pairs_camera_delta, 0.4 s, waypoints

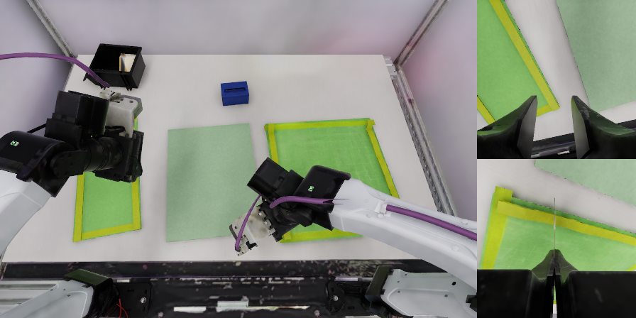R 111 120 644, -14 34 93, -50 -83 23, 1. L -236 18 594, 11 -5 99, 97 22 -10, 35. Camera 709, 1 -45 -89

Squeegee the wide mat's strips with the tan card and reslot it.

R: position x=+14 y=+52 z=-9 rotation rx=-0.9 ry=+3.5 rz=+0.6 grip=-1 | L: position x=+0 y=+0 z=+0 rotation rx=-0.1 ry=+0.0 rz=+0.0 grip=+1
